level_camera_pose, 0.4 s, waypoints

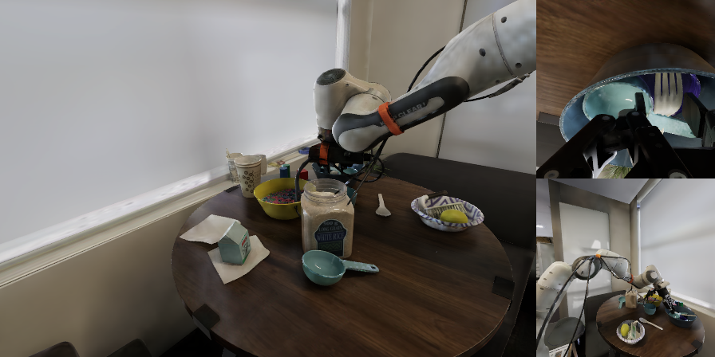R 196 333 824, 16 88 45, -95 1 31, 39. Camera 393, -3 38 92, 100 8 0
R549583456516588545405501531039

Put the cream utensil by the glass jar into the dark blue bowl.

R554572449513592536405501531039
